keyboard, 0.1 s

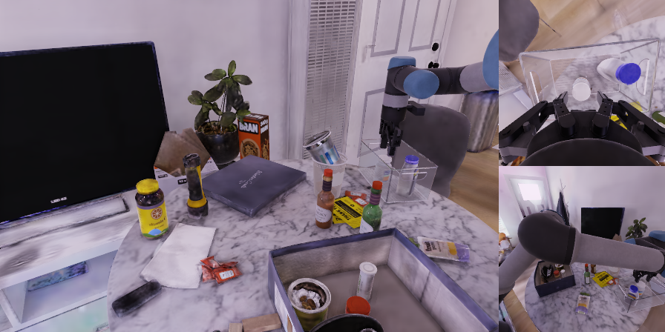R 465 451 1015, 0 100 -1, -3 -1 -100, 61. Camera 582, -1 44 90, 100 3 0

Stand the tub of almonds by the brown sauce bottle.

> a5 r20 s9 q2 x33
